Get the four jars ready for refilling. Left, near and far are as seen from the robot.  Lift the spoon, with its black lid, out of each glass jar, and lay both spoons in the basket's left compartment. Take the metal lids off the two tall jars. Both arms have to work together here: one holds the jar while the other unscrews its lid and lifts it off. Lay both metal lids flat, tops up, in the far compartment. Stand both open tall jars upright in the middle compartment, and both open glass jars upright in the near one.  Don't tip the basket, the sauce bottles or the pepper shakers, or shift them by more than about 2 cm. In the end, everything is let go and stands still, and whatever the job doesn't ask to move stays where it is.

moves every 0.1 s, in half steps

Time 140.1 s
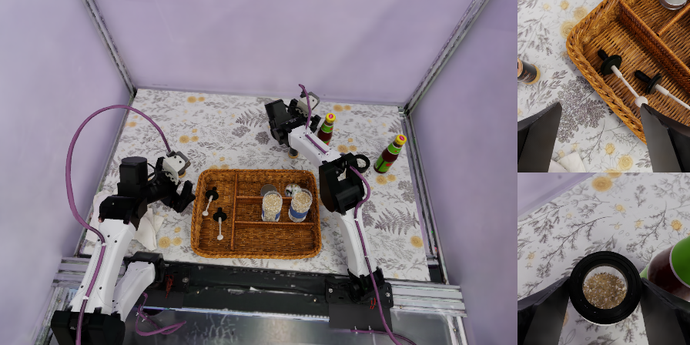C560 R551721428568535565570498428064 L452704355557558558572500430075

R500504502498500500460
R500504500498500498460
R500504500498500498460
R500504500498500498460
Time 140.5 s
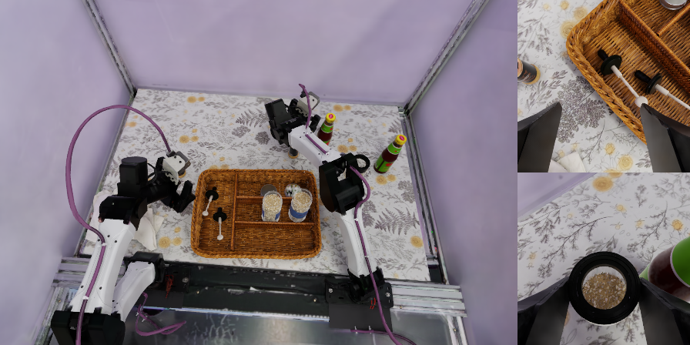C560 R551720428567535565570499428062 L452704355557558558572500430075

R500504500
R502504500
R500498500
R500490502
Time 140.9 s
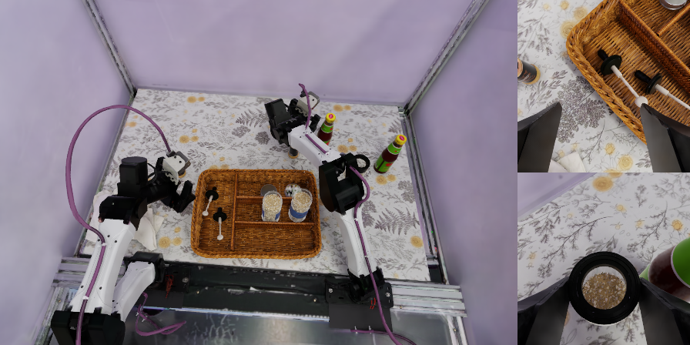C560 R551720428568535565570498428062 L452704355557558558572500430075

R498468504502498498490
R496448504502496498490
R493420509506492496490
R491394511508492495490
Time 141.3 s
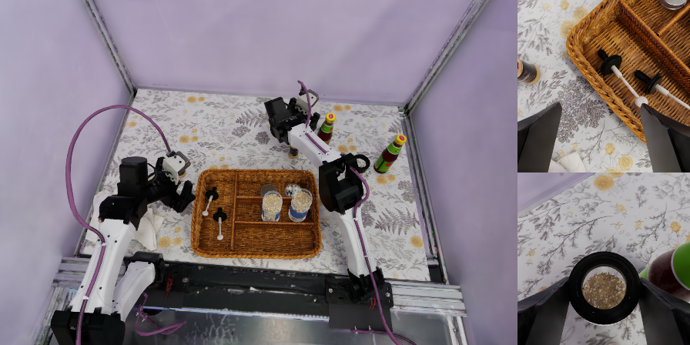C560 R550719429566537565571494430062 L452704355557558558572500430075

R487370515514490497490
R485350513516490497490
R479338508516484499490
R476328502516480499490
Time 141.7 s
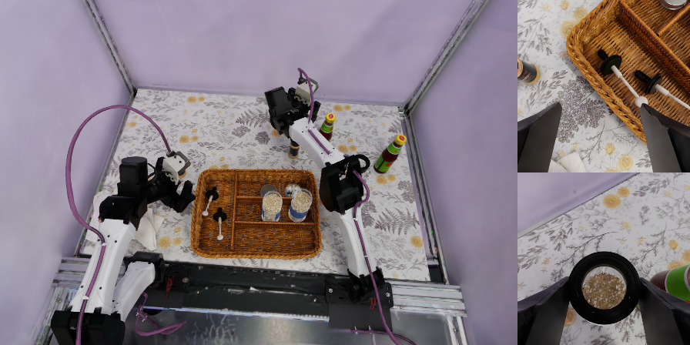C560 R549708432564535569575493434062 L452704355557558558572500430075

R482354497516484501490
R475338490518480501490
R479354490518484505490
R469334486520480505490
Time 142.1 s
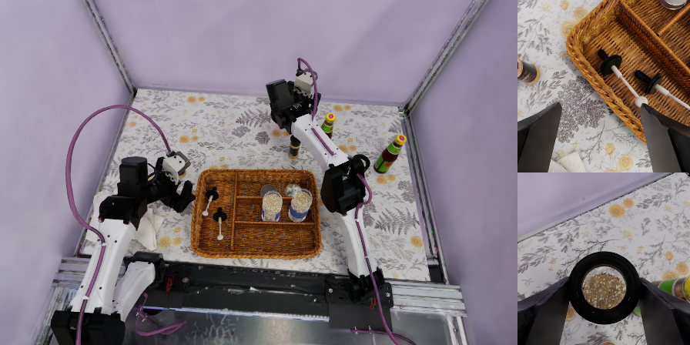C560 R547700432559535573580490440062 L452704355557558558572500430075

R471348488523484506490
R458342471523480508490
R466362470521484508490
R455354459521478508490
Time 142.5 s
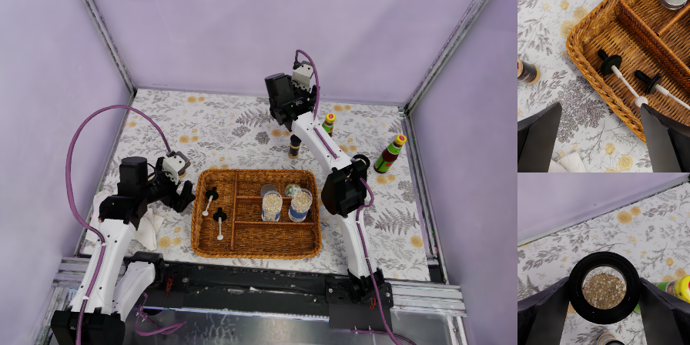C560 R543692431553535577584490447062 L452704355557558558572500430075

R446360446521478508490
R437368430521476508490
R441382430519478509490
R438398426519480509490
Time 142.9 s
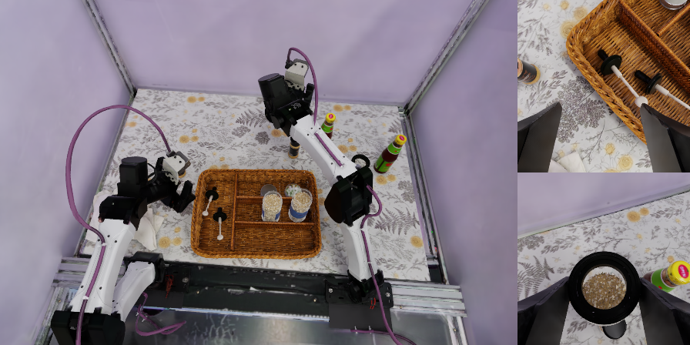C560 R534683423544535583589491456062 L452704355557558558572500430075

R441408428519480511490
R444420426517482511490
R442418424517482513490
R438410422519482515490
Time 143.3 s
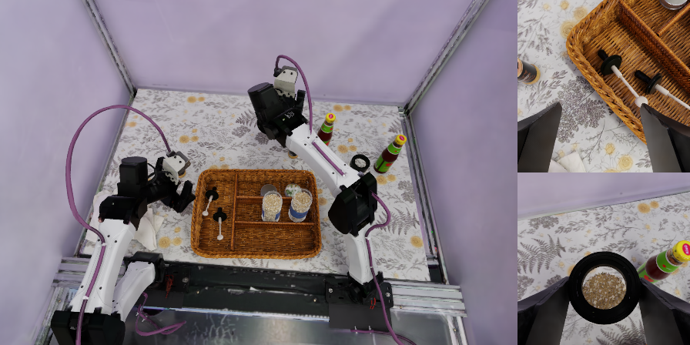C560 R526681413537536586593489465062 L452704355557558558572500430075

R442412422519484515490
R444418418517484515490
R447424414517484515490
R456430417515486515490
